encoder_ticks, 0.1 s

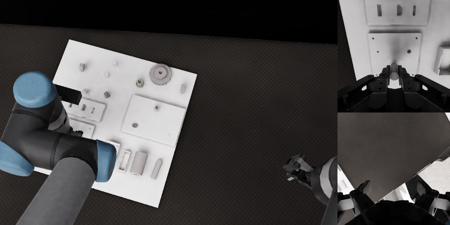R joints -203 -116 116 -89 -91 17, 328 -247 310, -1 -1 -100, -64 -77 1, 85. L joints -191 -77 120 -126 -89 4, 466 301 60, -13 4 -99, -25 -97 0, 15. Camera 239 20 1111, 28 1 -96, 4 -100 0
-261,723,3372,1031,1015,2237,85,-122,1177,3417,611,1032,2089,15

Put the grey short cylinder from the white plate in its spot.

-261,723,3372,1031,1015,2237,85,-123,1168,3426,615,1031,2088,0
